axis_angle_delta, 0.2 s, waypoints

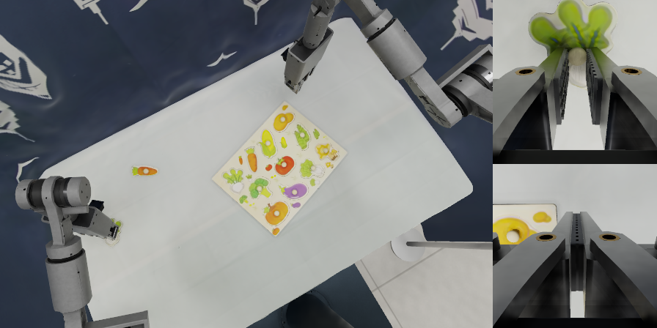R 584 -233 70, 0 1 -100, 32 -95 -1, 0. L 490 357 21, -14 11 -98, -62 -79 0, 12. Camera 312 63 838, 20 -11 -97, -49 -87 0

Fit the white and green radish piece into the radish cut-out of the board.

right position: -0.1 0.2 0.0; rotation: -0.49 -0.18 -0.85 0.2
left position: 0.0 0.0 2.0; rotation: 0.41 0.91 -0.03 0.1; gripper: 0.5
